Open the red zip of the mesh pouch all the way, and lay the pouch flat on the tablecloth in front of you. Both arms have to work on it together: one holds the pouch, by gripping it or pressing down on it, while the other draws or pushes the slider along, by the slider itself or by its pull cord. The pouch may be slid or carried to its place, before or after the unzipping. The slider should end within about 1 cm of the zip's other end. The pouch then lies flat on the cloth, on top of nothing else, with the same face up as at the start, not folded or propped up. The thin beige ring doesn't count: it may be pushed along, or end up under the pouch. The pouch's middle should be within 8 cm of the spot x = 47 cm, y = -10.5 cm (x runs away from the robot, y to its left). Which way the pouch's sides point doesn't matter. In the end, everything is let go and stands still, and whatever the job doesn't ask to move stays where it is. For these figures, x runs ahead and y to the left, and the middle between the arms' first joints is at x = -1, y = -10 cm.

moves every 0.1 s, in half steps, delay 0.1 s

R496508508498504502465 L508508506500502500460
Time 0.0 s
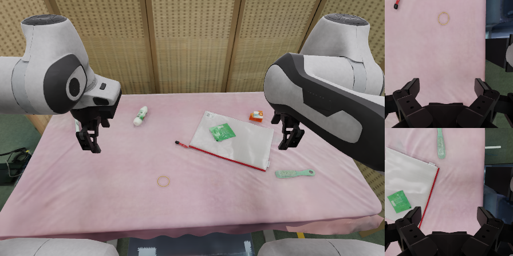C549 R559626348499600503500503400085e558545227 L433630344500600500499500400085e433545226

R489516515496508504465 L517516513500502500460
R474540538490522507469 L542540531500506500460
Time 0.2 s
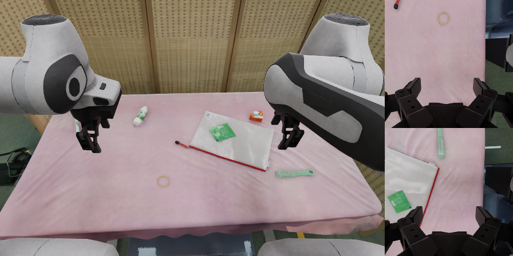C549 R559626348499600503500503400076e558544227 L433630344500600500499500400076e433544226

R458564560483534511479 L565566548500508500460
R441590586477546515489 L592596566498512500465
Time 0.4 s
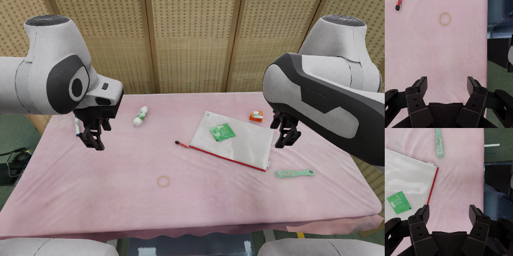C549 R558628349498600502496502400057e558543230 L435631346500600501497501400058e433544228

R431608606471554518500 L609618577496512500475
R427620618469560520500 L617628585494512500484
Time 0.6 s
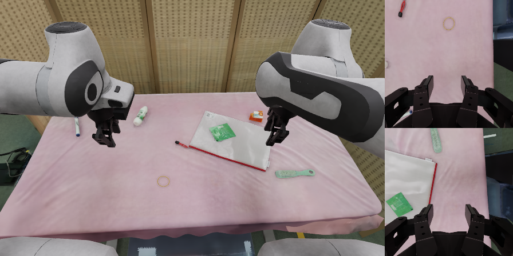C549 R554633354495600498485497401050e558540239 L441636350500600502493502400039e433541234

R426624624467562520500 L621632590494512500494
R426626626467564520500 L620628594494510500500
